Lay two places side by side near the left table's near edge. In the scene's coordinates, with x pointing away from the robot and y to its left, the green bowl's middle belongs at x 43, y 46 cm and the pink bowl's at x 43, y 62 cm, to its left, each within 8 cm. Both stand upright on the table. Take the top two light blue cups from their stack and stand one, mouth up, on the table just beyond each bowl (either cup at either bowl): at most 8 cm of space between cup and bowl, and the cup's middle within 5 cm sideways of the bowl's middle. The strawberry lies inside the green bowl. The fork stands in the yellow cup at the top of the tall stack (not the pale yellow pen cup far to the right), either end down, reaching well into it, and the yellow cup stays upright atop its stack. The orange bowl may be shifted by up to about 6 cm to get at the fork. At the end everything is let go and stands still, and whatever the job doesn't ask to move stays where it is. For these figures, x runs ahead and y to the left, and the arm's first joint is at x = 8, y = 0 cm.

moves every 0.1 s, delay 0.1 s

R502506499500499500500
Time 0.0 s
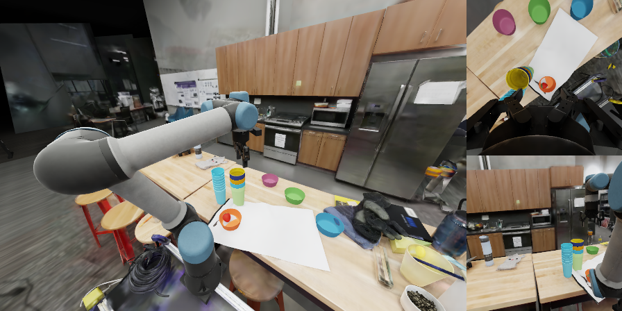C526 R502590402501600498528498404085

R506521497499495501500
R511544493497490501500
R513566487496484502500
R511583480495481503500
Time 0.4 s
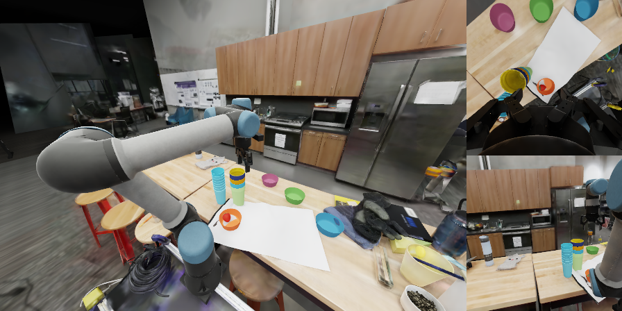C526 R506602400500600496538496408085

R506593474495478504500
R499597469495477505500
R491595465495477506500
R484586464496479506500
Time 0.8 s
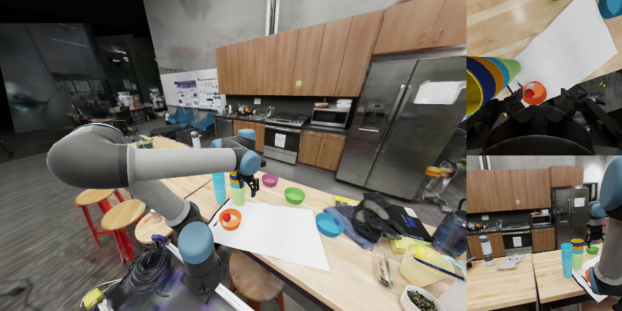C526 R507636390497599490563494422085

R480573467496482505500
R480556473497486504500
R485535482498491504500
R491517491499496502500
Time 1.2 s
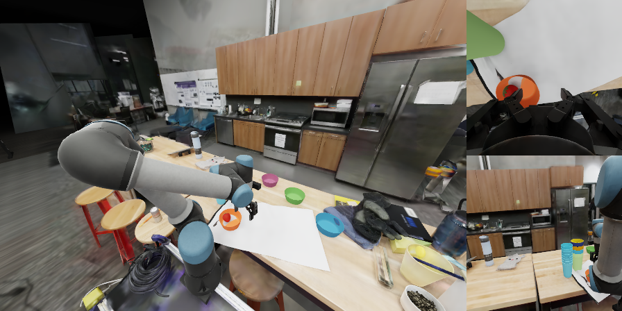C526 R501655382495599486576495435085

R496505497
R497503498
R498502498
R498502499
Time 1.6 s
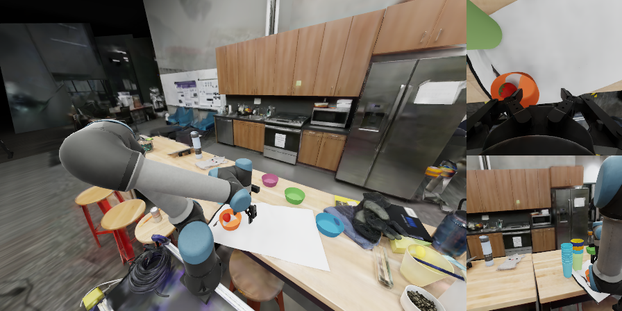C526 R500658380494599485577495436085

R498502499
R498502499
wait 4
R504503500
R509507500500500501500
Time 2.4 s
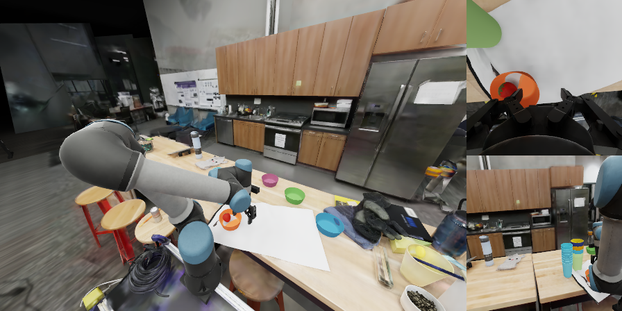C526 R500658380494599485577495436085

R508512500
R504515500
R500516500
R500517500
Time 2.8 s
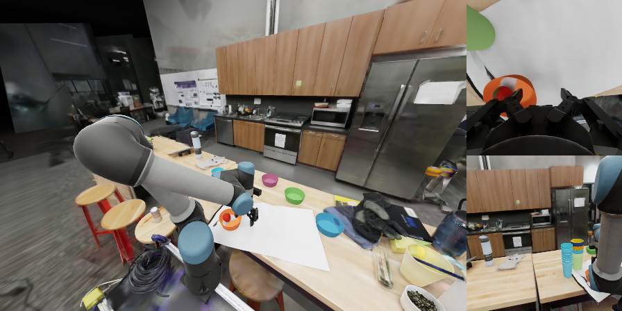C526 R502663380493599485577496437085

R500511500
R506505501
R512500502
R517500502
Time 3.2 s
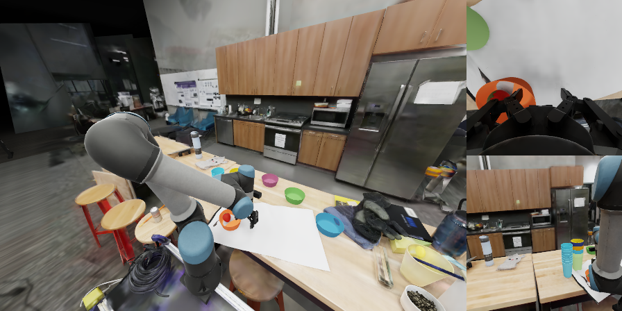C526 R503666380493599485577496437085

R518500503
R517499503
R517499503
R518498502
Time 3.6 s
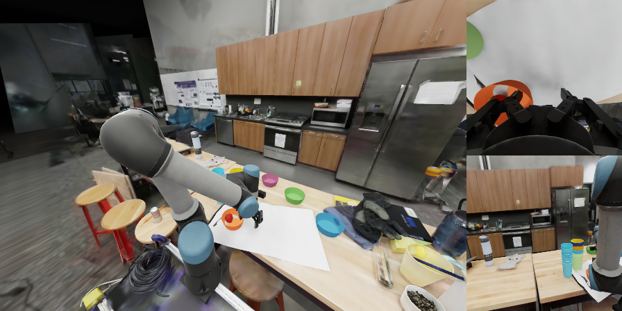C526 R508666381493599485577496437085

R519499503
R519498503
R518499503
R507481501
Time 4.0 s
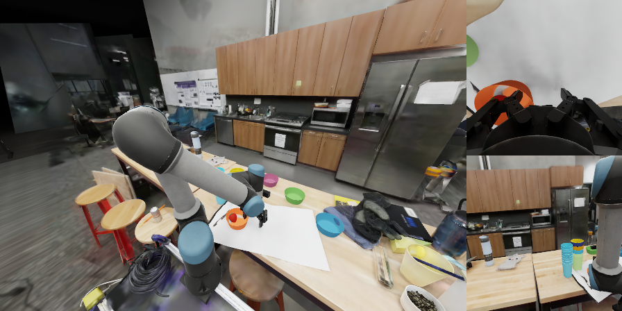C526 R514666382493599485577496437085

R497463501
R475452502502500499460
R460456504502501499460
R447460504503501500460
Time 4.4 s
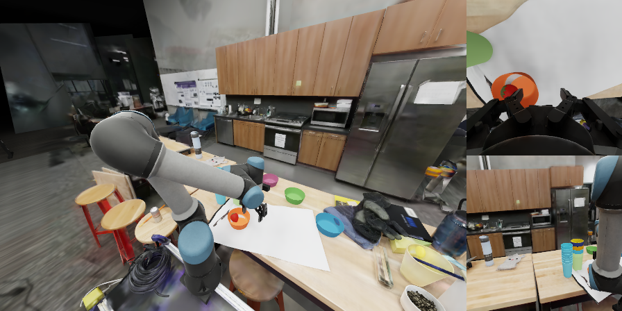C526 R510655382493599486577497436076

R447460504502502500460
R447460504503501500475
R447459505503501500487
R450461505503501500500
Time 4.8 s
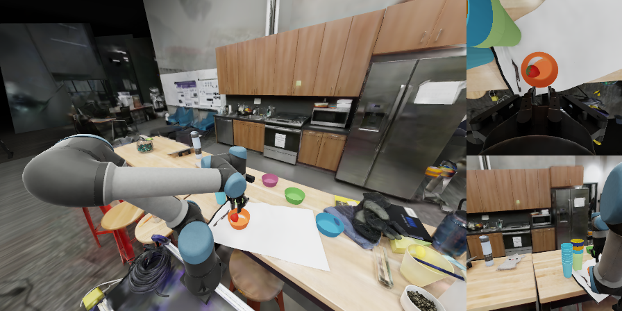C526 R488639383492599489576499435029

R453463504
R472477503
R487489502
R500498502
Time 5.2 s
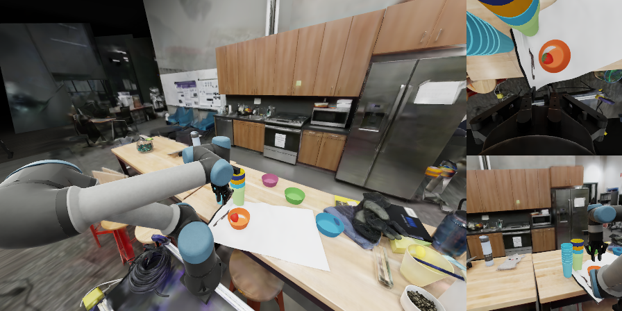C526 R476631384492599490575500434029

R500498501
R501498501
R500498501
hold
hold
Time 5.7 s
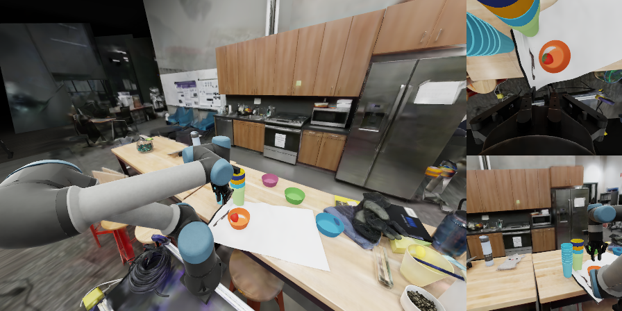C526 R476630384492599491575500434029

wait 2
R501504502
R501516506501502500500
R501533511501503499500
R497549514501504499500
R492559515501504499500
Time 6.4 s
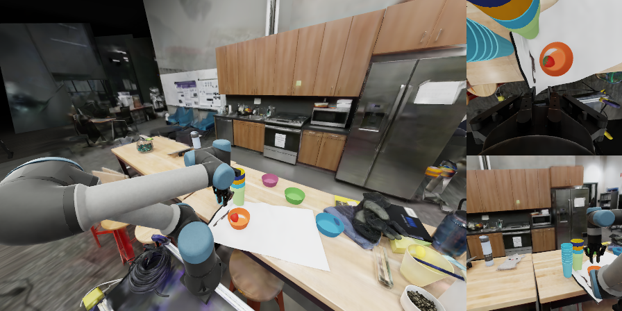C526 R477637387493599492574500432029

R486563512501505499500
R481561507501505499500
R479553502500505499500
R480542499500504500500
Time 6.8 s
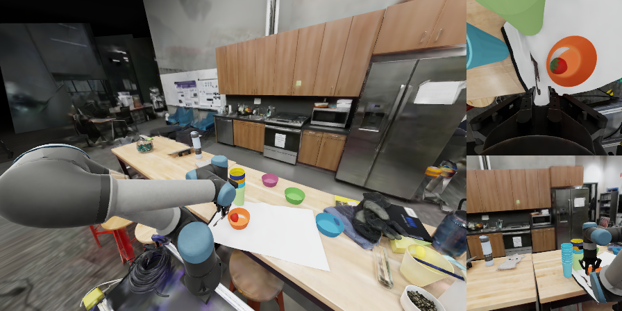C526 R472658391494600494569500428029

R485527498
R492513497
R496505498
R498502498
